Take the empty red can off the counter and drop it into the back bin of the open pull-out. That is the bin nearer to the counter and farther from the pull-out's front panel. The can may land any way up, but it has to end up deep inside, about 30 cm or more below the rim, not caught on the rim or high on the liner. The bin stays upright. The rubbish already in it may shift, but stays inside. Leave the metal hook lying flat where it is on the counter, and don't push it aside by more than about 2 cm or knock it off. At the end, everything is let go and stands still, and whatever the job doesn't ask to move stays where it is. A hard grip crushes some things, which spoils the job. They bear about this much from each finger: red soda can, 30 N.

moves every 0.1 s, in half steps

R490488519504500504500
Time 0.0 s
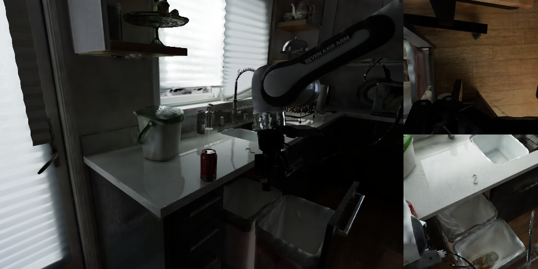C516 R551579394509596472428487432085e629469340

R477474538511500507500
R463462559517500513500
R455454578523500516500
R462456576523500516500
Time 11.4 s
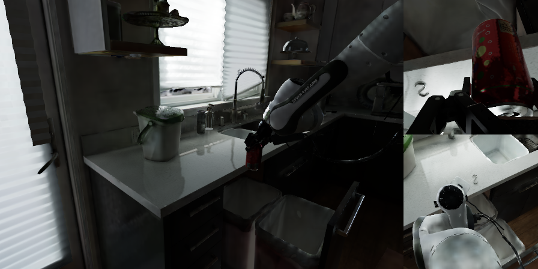C516 R555579479474584548412500452066e619472361

R584544523504516502500
R577554528504516502500
R571564532504514502500
R561576535504512502500
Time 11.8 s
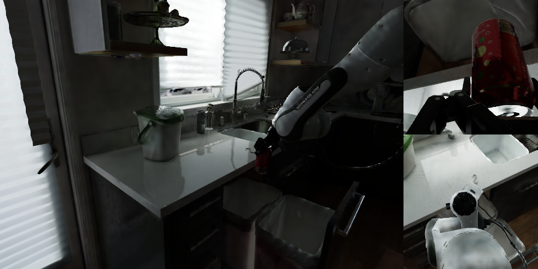C516 R567586484478584550409500459066e619473365

R555582537504512502500
R547584536504510502500
R537588537506508501500
R531590537506508501500
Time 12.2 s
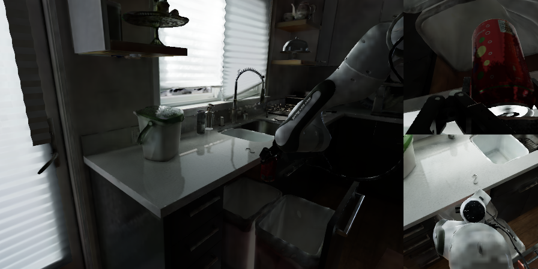C516 R575598488480583552407500464066e617477374

R526590540506508501500
R514594543508506503500
R502594546510504503500
R494596547510502503500
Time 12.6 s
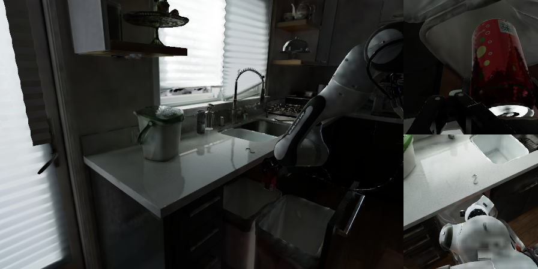C516 R578611492481582555405500468066e616484386

R480594552512498503500
R467588557512496505500
R459584560514494505500
R451582560514494505500
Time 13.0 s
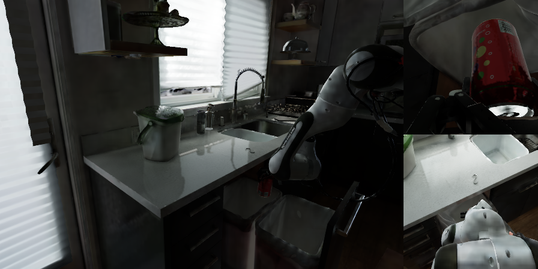C516 R575624498480579558405500468066e613495398

R447580563516494505500
R443578561516492505500
R439578561516492505500
R437578560516490505500
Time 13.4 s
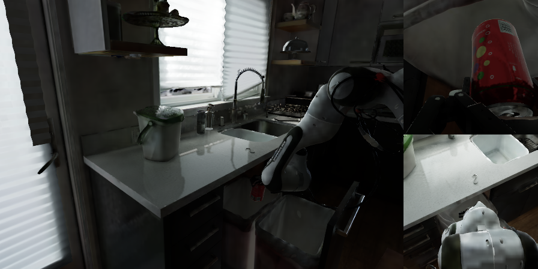C516 R568635506477576561406499466066e610508408

R443568555516492503500
R444566551514492503500
R448560549514492501500
R451550542512492501500
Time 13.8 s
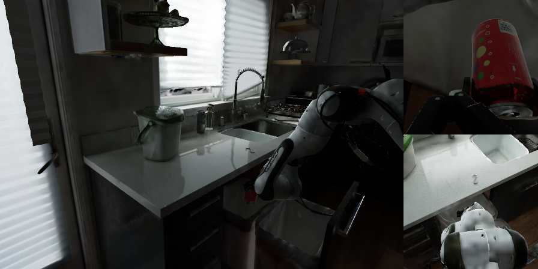C516 R562644512475573563407498464066e607520413

R457542538512492501500
R463536531510492499500
R468530527510494499500
R472524522508494499500
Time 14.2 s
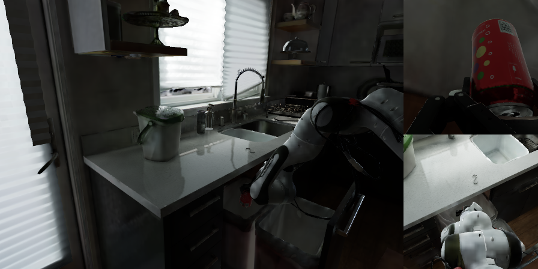C516 R558650516473571565407498464066e605528415

R477518516508494497500
R479516512508494497500
R479514510506494497500
R479516510506494497500
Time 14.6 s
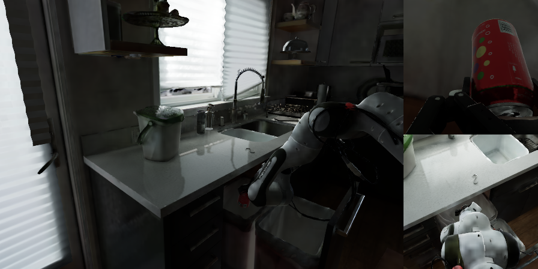C516 R557652518473571565407498463066e604532416

R479516510506494497500
R483516508506494496500
R484512505504494496500
R488508503504494496500
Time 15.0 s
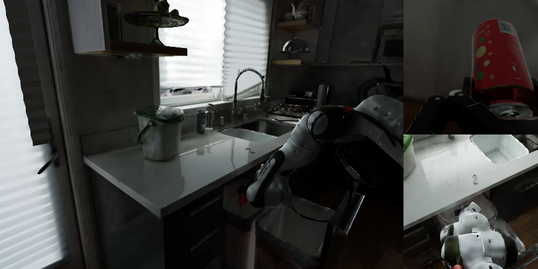C516 R555653519472570566407498463066e604534417

R490506501504494496500
R490504499504494496500
R492504499504494496500
R492504499502494496500
